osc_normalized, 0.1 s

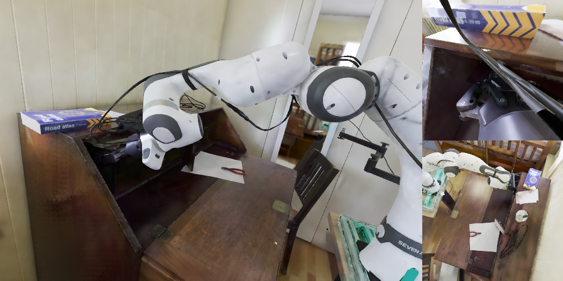R 877 151 138, 84 22 -49, 26 -97 0, 55. Camera 359 601 461, 32 -89 -32, -91 -38 17

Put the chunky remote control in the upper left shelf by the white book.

[0.000, 0.000, 0.000, 0.000, 0.000, 0.000, -0.70]
